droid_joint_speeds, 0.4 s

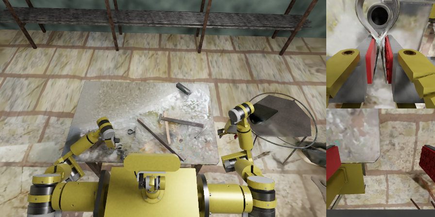R joints -58 83 -107 117 23 -142 -148, 416 -442 227, 4 -1 -100, -3 -100 0, 83. L joints -113 -78 142 -108 -27 111 26, 400 291 73, 0 0 -100, -100 -9 0, 10. Camera -143 -24 1363, 56 -1 -83, 1 -100 2

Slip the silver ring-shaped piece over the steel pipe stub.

[0.00, 0.00, 0.00, 0.00, 0.00, 0.00, 0.00, 0.00, 0.02, 0.01, 0.00, 0.00, 0.01, -0.02, 0.01, 1.00]
